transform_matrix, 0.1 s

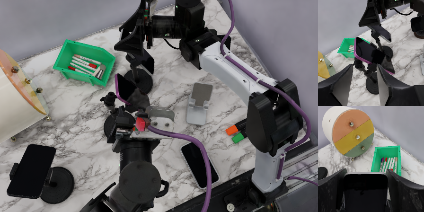R 535 -98 268, 48 88 -4, 84 -47 -26, 70. L 296 -37 346, 92 -36 -14, -39 -87 -32, 41. Camera 121 -16 853, 30 -15 -94, -41 -91 1
right matrix: 0.249 0.842 0.478 0.535 -0.093 -0.471 0.877 -0.098 0.964 -0.263 -0.039 0.268; gripper: 0.070
left matrix: 0.011 -0.388 0.922 0.296 -0.347 -0.866 -0.360 -0.037 0.938 -0.316 -0.144 0.346; gripper: 0.041

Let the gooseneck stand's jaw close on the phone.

right matrix: 0.180 0.774 0.607 0.541 -0.142 -0.590 0.795 -0.108 0.973 -0.229 0.004 0.287; gripper: 0.030
left matrix: 0.082 -0.417 0.905 0.278 -0.240 -0.890 -0.388 -0.002 0.967 -0.185 -0.173 0.337; gripper: 0.042
